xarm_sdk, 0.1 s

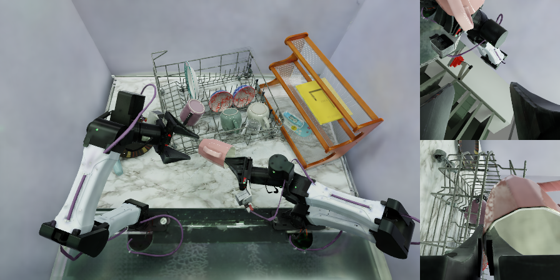R 164 -25 199, 22 95 -21, 11 19 98, 6. L 143 95 368, 13 -85 -51, 59 -35 73, 66. Camera -166 47 948, 49 -1 -87, -1 -100 1
right.set_servo_cartesian([163.7, -24.7, 199.3, 101.9, -3.6, 166.2])
right.set_gripper_position(60)
left.set_servo_cartesian([142.6, 95.4, 368.1, 125.1, 27.0, 26.2])
left.set_gripper_position(616)

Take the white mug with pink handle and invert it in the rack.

right.set_servo_cartesian([168.7, -13.5, 244.1, 94.4, 8.2, 171.8])
right.set_gripper_position(0)
left.set_servo_cartesian([142.1, 91.9, 367.2, 125.5, 31.2, 25.4])
left.set_gripper_position(622)
